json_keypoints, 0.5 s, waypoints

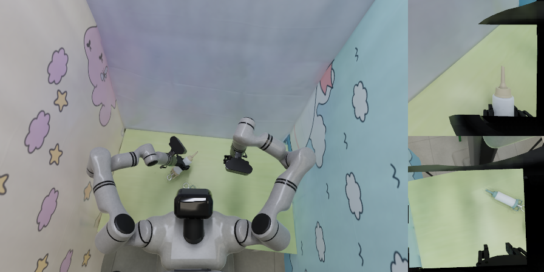R 307 -169 285, 0 1 -100, 25 97 1, 42. L 390 56 100, 25 -41 -88, -83 -56 2, 42. Camera -95 -13 1316, 47 -2 -88, -1 -100 2
{"right": {"points": [307.2, -169.4, 405.2, 299.4, -198.5, 285.1, 314.7, -138.9, 285.4]}, "left": {"points": [359.9, 105.4, 204.9, 364.4, 39.2, 100.3, 415.4, 73.5, 98.9]}}

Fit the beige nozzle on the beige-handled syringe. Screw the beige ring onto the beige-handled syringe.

{"right": {"points": [307.1, -169.5, 405.0, 299.3, -198.7, 284.8, 314.8, -138.9, 285.2]}, "left": {"points": [347.6, 170.6, 178.4, 344.9, 155.3, 59.0, 361.1, 167.0, 58.8]}}
